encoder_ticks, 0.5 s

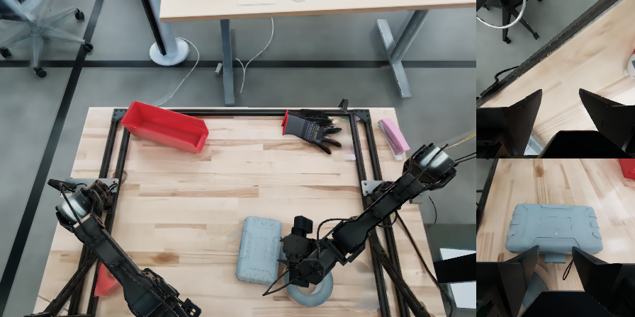R joints 40 93 47 -15 29 41, -163 -135 72, 10 64 -76, 99 -15 0, 51. L joints -46 122 99 -67 0 77, -295 179 77, 0 0 -100, 55 84 0, 65. Camera -309 -19 1014, 43 2 -90, 1 -100 -2
2508,3107,2582,1881,2381,2513,51,1527,3433,3171,1290,2044,2923,65

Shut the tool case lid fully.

2541,3038,2604,1774,2394,2545,56,1527,3433,3171,1290,2044,2923,65
